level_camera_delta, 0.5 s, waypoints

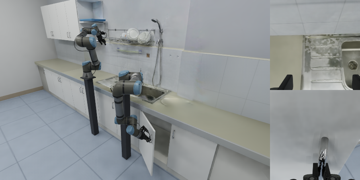R 152 1078 1204, 66 67 34, 45 0 -89, 10. L -484 259 2377, 32 88 36, 75 0 -67, 87. Camera 1600, 0 39 92, 100 0 0

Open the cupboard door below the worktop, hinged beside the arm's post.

R466500492499509500490
